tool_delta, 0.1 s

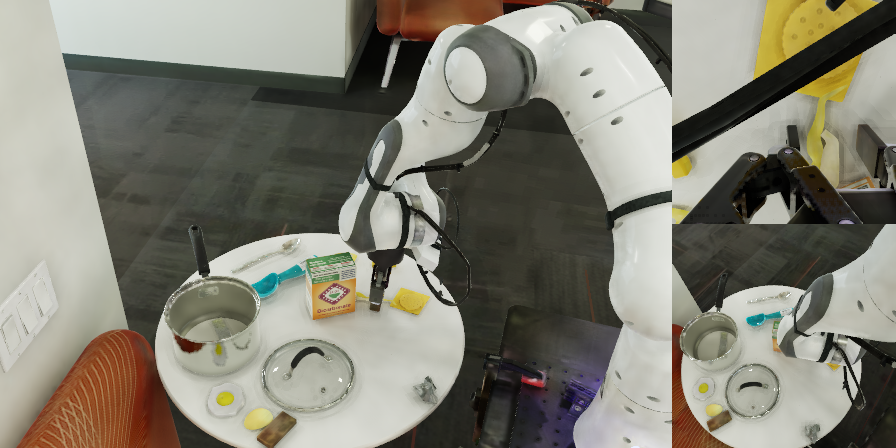R 86 962 1052, -9 100 1, -21 -1 -98, 47. Camera 973, 0 59 81, 100 0 0

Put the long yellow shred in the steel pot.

R500500500500500500460
